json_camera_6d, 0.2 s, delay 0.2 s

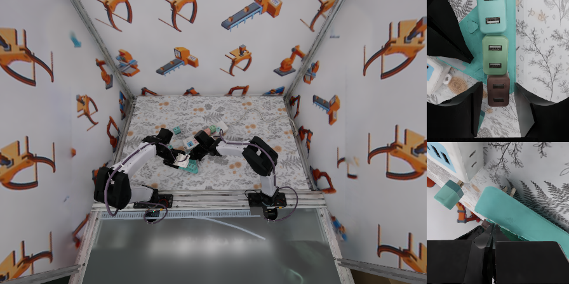R -144 87 969, -64 24 73, 53 83 18, 0. L -202 109 940, 48 45 75, -37 88 -30, 44. Camera 943, 1 -48 -87
{"right": {"position": [-0.144, 0.087, 0.969], "rotation": [0.565, -0.499, 0.657, 0.525, 0.832, 0.180], "gripper": 0.000}, "left": {"position": [-0.202, 0.109, 0.940], "rotation": [0.797, 0.133, -0.589, -0.367, 0.881, -0.298], "gripper": 0.044}}

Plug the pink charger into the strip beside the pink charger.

{"right": {"position": [-0.129, 0.105, 0.987], "rotation": [0.597, -0.497, 0.630, 0.568, 0.816, 0.105], "gripper": 0.000}, "left": {"position": [-0.198, 0.103, 0.929], "rotation": [0.787, 0.131, -0.603, -0.365, 0.887, -0.283], "gripper": 0.000}}
